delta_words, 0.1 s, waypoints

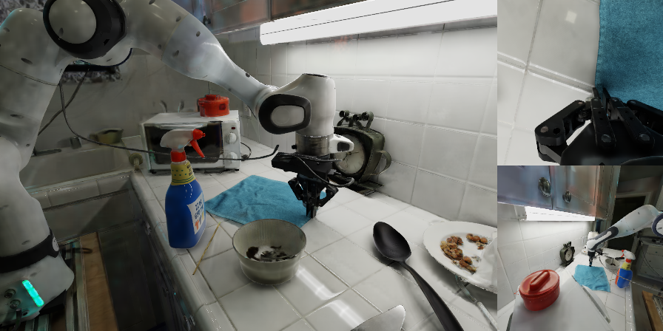R 148 385 637, 0 100 0, -79 0 61, 9. Camera 399, -2 36 93, 100 5 0

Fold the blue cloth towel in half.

R left 7 up 42 away 6 tipnear 8 tipright 11 close 9
